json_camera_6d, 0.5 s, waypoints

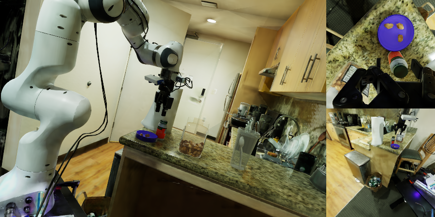R -14 21 1089, -21 96 21, -47 -29 84, 63. Camera 351, 26 -95 -16
{"arm": {"position": [-0.014, 0.021, 1.089], "rotation": [-0.860, -0.077, -0.505, -0.466, -0.286, 0.837], "gripper": 0.063}}

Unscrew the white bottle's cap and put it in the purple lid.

{"arm": {"position": [0.010, 0.025, 1.131], "rotation": [-0.850, -0.135, -0.509, -0.463, -0.272, 0.844], "gripper": 0.062}}
